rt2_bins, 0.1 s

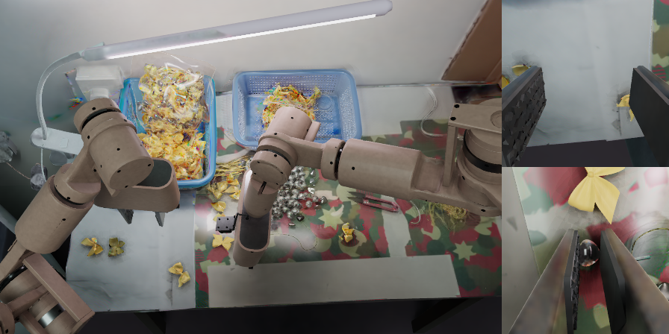R 393 25 17, 1 13 -99, 100 -9 0, 12. L 413 202 112, 1 0 -100, -9 -100 -1, 51. Camera 59 12 958, 47 0 -88, -1 -100 0

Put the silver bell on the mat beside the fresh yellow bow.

0 129 128 129 128 128 128 182 128 128 128 128 128 128 96
